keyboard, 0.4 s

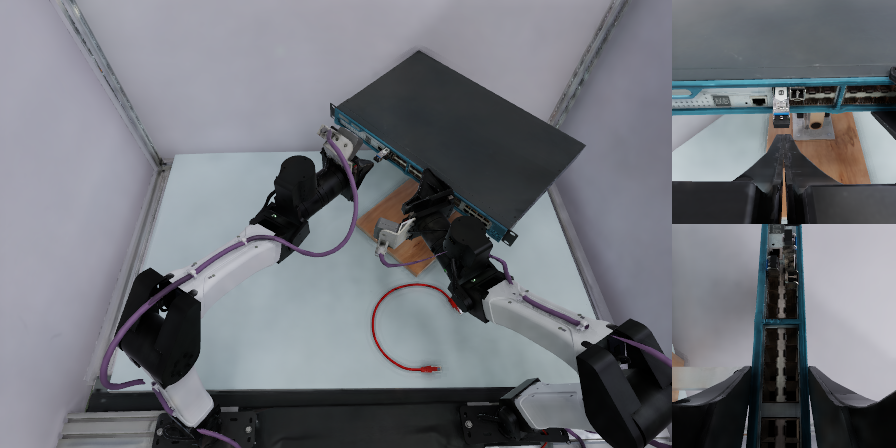R 156 632 529, -40 -3 91, 3 -100 -2, 42. L 46 610 563, 72 -2 70, 70 5 -72, 0. Camera 925, -2 83 56, 100 3 0

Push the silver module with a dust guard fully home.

R> x7 L> r1 s1
